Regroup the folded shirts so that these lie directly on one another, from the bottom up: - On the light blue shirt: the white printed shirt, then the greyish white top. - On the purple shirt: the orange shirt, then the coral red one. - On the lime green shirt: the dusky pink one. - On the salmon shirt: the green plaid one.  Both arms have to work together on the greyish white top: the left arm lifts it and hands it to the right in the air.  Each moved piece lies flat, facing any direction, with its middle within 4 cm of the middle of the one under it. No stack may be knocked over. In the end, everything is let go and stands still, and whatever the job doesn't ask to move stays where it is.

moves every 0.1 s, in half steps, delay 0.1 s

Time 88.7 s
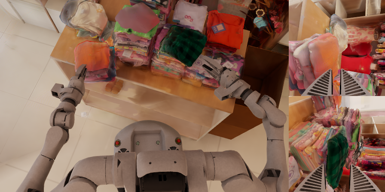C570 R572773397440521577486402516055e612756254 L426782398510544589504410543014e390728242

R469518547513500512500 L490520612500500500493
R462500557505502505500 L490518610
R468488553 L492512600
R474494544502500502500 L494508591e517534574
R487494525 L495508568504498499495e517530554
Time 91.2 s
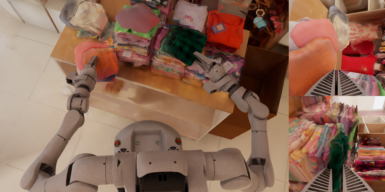C570 R563775409439513578492401510019e604763263 L436788412510542590505409542004e392738259

L501506402498500498508
L502514389498500498518
L501514384498500498513e512468387
L504514387498502498517e519466390
L502516391497500496512
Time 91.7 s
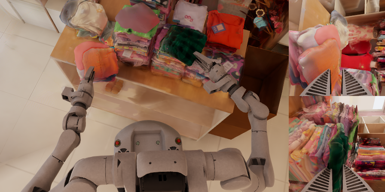C570 R563775409439513578492401510019e604763263 L434784390509540591505408539027e392730238

L502514418498500498511
L502512440496500499506
L502506469
L503504487
hold
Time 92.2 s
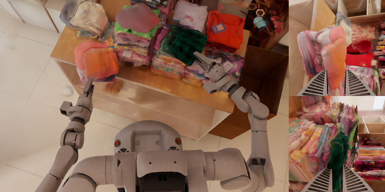C570 R563775409439513578492401510019e604763263 L434786376510541591504409541040e395724224

hold
hold
hold
hold
R502484498502500502490 L502510500508500498500
R503468495505500503490 L502518500514500499500
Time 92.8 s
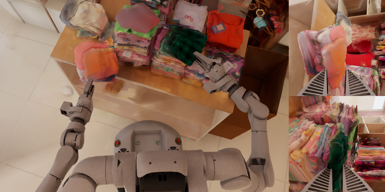C570 R563775409439512578492401510019e605762263 L435786376510540591504408539040e395724223

R511438492507502507490 L498536498518500498500
R515418485510502508490 L498538500524500497500
R545414469507500505490 L496542503526500497500
R570420453505500503490 L495540507528498496500
R588432439 L498528529520498498500
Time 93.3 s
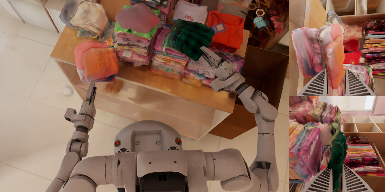C570 R572753404439503579498400502018e610758259 L436795375511518598501402518040e400733225

R596438430 L500516549510498500500
R604444430 L502500561506500501500
R602446430496502499490 L503498563
R588454439 L504498552
R575464448 L502498542
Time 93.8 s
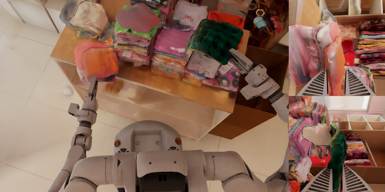C570 R595736390440502580499400501018e620748251 L436797386511513599501401513040e402743232

R554476463 L501502524
R538484474 L500504510e509512502
R520494486 L500500500504500499460e510510498
R509500494 L498494500510500498460
R504500497 L498498500506500499480
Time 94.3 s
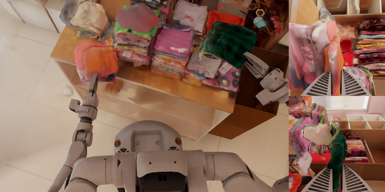C570 R605730383440503580498400503018e624742248 L437796390511510599501401510014e403746235

L500502502500500500492
L502502502500500500492
L502500502500500500492
L500500500
hold
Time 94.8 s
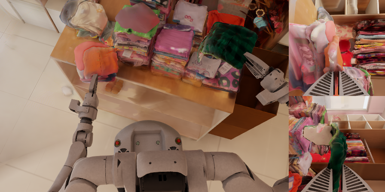C570 R605730383440504580498400503018e624742248 L437796391511509599501400509009e404746235

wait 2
L500488500
L500472500502500500492
L499446496506500499492
L501430494508500498492
L523430481506504499492
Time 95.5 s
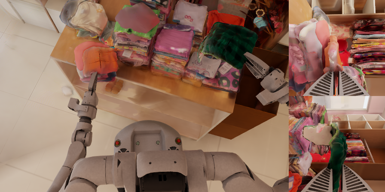C570 R605730383440504580498400503018e624742248 L437787390512506599501400506009e403744233

L540436467504510499492
L571448449500518498492
L599458433498524498492
L616464430498528498492e495462464
L619464433500528500492e498470472
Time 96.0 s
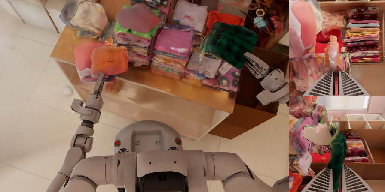C570 R605730383440503580498400503018e624742248 L456771378527503596501400503009e400735226

L624466446500524500492
L628468458500524500492
L629468472500522498492
L633470483502520498492
L630468496504518499492
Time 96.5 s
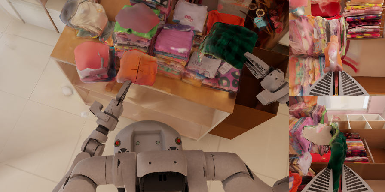C570 R605730383440503580498400503018e624742248 L486766368545504589501400504009e400735226

L621466504506516499492
L600466508506514499492
L583470508504510499492
L562478504504508499492e532540516
L542482504504506499492e526528509
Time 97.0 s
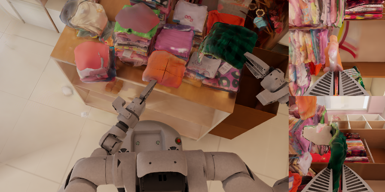C570 R605730383440503580498400503018e624742248 L514760367556503583501400502009e406748235

L521494502
L507498503
hold
hold
hold
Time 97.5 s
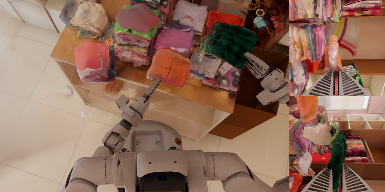C570 R605730383440503580498400503018e624742248 L517759368558501582501400501009e409752236

hold
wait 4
L505500513
L511500526
L521496555
L528494578
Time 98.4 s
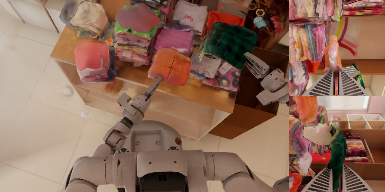C570 R605730383440503580498400503018e624742248 L519760371558502581501400502009e411755240

L534490605502496498492
L539488623
L537484633
L536484636502496500492
L533486624e566522603
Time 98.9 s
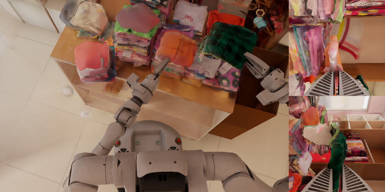C570 R605730383440503580498400503018e624742248 L529761398557503582502400502009e424766262

L529486614e559512592
L517504586498498500492
L504520562495498503492
L499536533487498509492
L495544515482500512492
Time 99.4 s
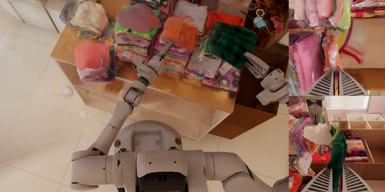C570 R605730383440503580498400503018e624742248 L534766420555509583506400507009e434768281

L495532507482500510492
L497516505485500507492
L497498505489498504514
L496488503491498504500
L498482502487500507521
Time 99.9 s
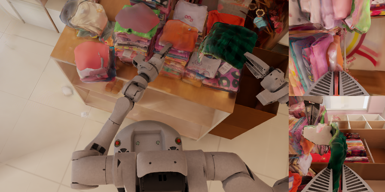C570 R605730383440503580498400503018e624742248 L533771421553525581514403520019e435767286

L498482502485500507511
L499478504489498506518
L499482504491498504514
L500486502494500501507
L500490502
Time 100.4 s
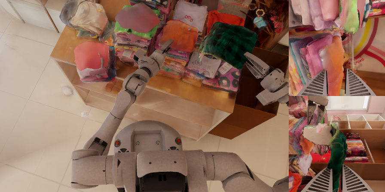C570 R605730383440503580498400503018e624742248 L533769421551536578520407529041e437766291

L500494500
hold
hold
hold
hold
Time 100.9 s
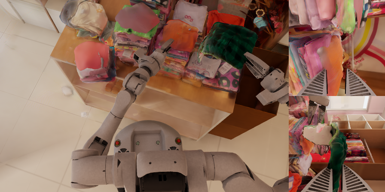C570 R605730383440503580498400503018e624742248 L533768421551536578520407530041e437766292

hold
hold
hold
hold
hold
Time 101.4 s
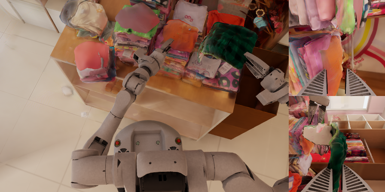C570 R605730383440503580498400503018e624742248 L533768421551536578519407530041e436766290

L491500487
L483500477
L468504453
L456506435500498500500
L439500419502494500500
L423494410504492499500
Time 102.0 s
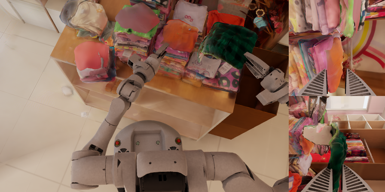C570 R605730383440503580498400503018e624742248 L526766411551534579518406529041e431767281

L402494408504488499500
L389498406504486499500
L379510425500484500500
L376524441496484501500
L374530462494484501493
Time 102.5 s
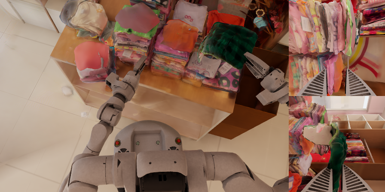C570 R605730383440503580498400503018e624742248 L493763392539530587512405527041e417761249

L374536474492486502493
L372536485490486502492
L375536487490486502500
L374536491491484504494
L374538491491484504500
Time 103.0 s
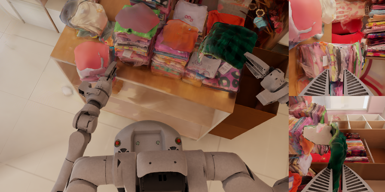C570 R605730383440503580498400503018e624742248 L461768390526535590509406534030e409751234

L376536492492484502495
L376536492492484502500
L393530495494488501495
L411524496494490501500
L440520496496492501500
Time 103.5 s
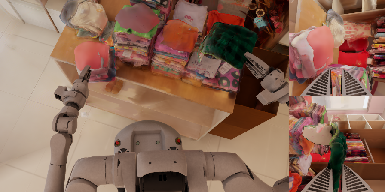C570 R605730383440503580498400503018e624742248 L430774389513540591505409540022e407745226

L461516498
L483510497
L498506498
L504504499
L502502500
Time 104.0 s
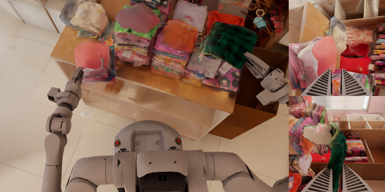C570 R605730383440503580498400503018e624742248 L423776389510541590504409541021e407743226

hold
L502504500
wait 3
L503508514
L504514530498500500500
L498522562498498502492
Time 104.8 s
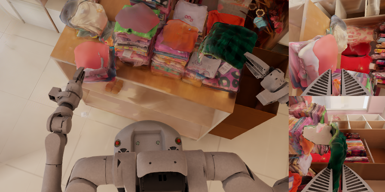C570 R605730383440503580498400503018e624742248 L424778390511542590504409542021e406744228

L495530585500498502492
L493534607500498502492
L494538622
L491530618
L490524610
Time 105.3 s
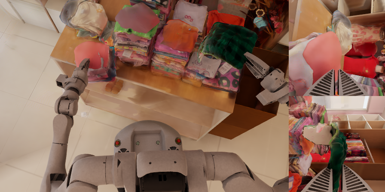C570 R605730383440503580498400503018e624742248 L426790412511544589504410544007e404752250

L492518581502498502493
L493514558502498502493
L497518535
L498522523
L500514512
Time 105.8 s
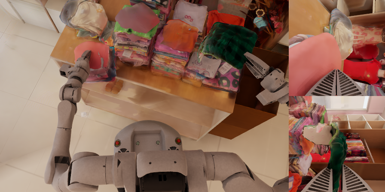C570 R605730383440503580498400503018e624742248 L425798428510543590504410543000e405754265

L499504504
L506502491
L513502481
L515502473
L514502469
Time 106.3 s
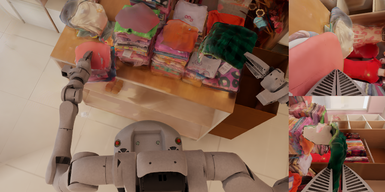C570 R605730383440503580498400503018e624742248 L427798426510543590504410543000e406755264

L516504466
L516504466
L516504466
L516504466
L514504469
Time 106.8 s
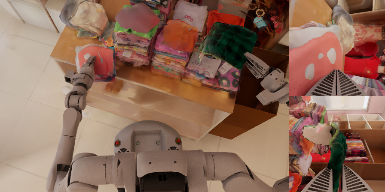C570 R605730383440503580498400503018e624742248 L432798418511543590504410543000e407756257

L511504471
L504490479
L497476484
L497468474500500502514
L501470463500500500507
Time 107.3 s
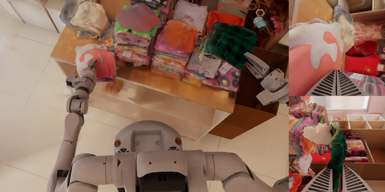C570 R605730383440503580498400503018e624742248 L434794412510543590505410543002e408755249

L510482437500500500513
L514492416502498500508
L516498399502498500518
L515500393500498500514
L514502399500500500517
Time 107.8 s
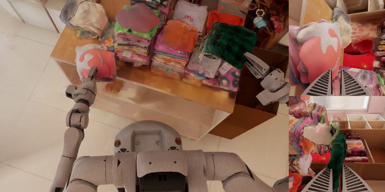C570 R605730383440503580498400503018e624742248 L438790395510541591505409541022e409751234

L512502410500500500512
L511502433500500500510e523470434
L507502454500498500506e519480453
L502500477
L498500492
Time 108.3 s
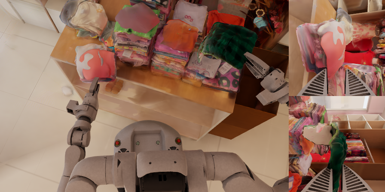C570 R605730383440503580498400503018e624742248 L440790378510540591504409540040e413743217

hold
hold
hold
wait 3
L496510501508500500500
L494520501516500499500
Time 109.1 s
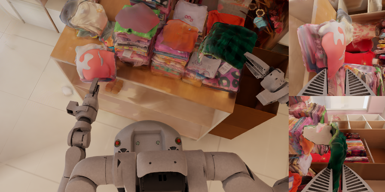C570 R605730383440503580498400503018e624742248 L440789378509537592504407537040e414743217

L491542498520502496500
L488546500524502497500
L487550507524500497500
L489544515526500497500
L493528538518500498500
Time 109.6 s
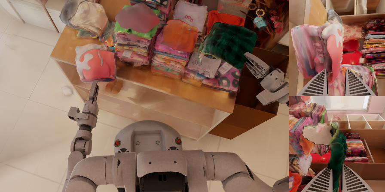C570 R605730383440503580498400503018e624742248 L437797379511519598502402518040e416746218

L500514559508500498500
L504498560
L504498550
L504500528
L500500512
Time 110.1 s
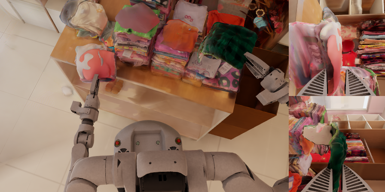C570 R605730383440503580498400503018e624742248 L438800390511512599501401512040e417754227

L501498504504500501460
L500494502508500500460
L498498500506500499480
L500500500502500500492
L502500502500502500492
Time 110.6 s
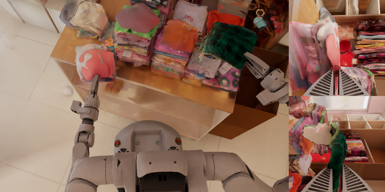C570 R605730383440503580498400503018e624742248 L437799390510508599501400508009e418755229

L502500502500502500492
hold
hold
hold
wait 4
L500484500
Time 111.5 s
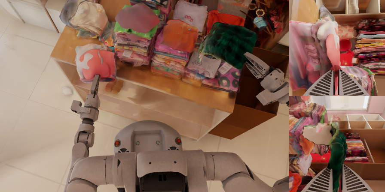C570 R605730383440503580498400503018e624742248 L438799391511508599501400508009e417754229

L500470500502500500492
L503444495506500499492
L505426493506500499492
L526422478506506499492
L548428464504512499492
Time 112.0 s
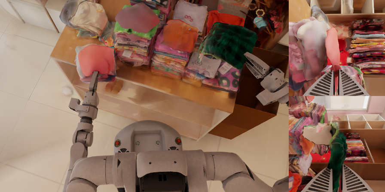C570 R605730383440503580498400503018e624742248 L439786390512504599500400504009e417752225

L580438443500522500492
L600444429498528500492
L614450428498528500492
L619452433498528500492
L628458446500526500492
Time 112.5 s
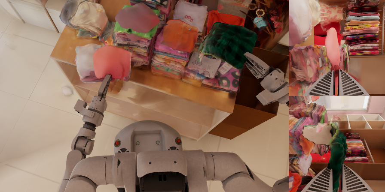C570 R605730383440503580498400503018e624742248 L460770376531503595501400503009e413742216

L634462457500526500492
L635466473500524500492
L637468482502522502492e517536521
L633466491502518502492e527550531
L630464496502516500492
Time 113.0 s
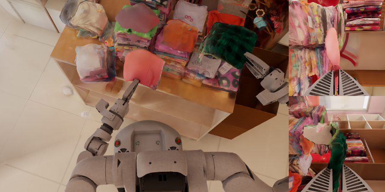C570 R605730383440503580498400503018e624742248 L495762367551503586501400503009e413744218

L606468501504514499492
L587472505504512499492
L562480504504508501492
L541486502
L519496502
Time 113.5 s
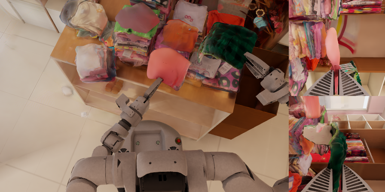C570 R605730383440503580498400503018e624742248 L519756366560501580501400501009e419754226

L503498504
hold
hold
hold
hold
hold
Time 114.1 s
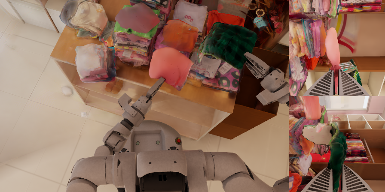C570 R605730383440503580498400503018e624742248 L521756367560501580501400501009e420755227

hold
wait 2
L507500515
L512500528
L522500557
L532498579
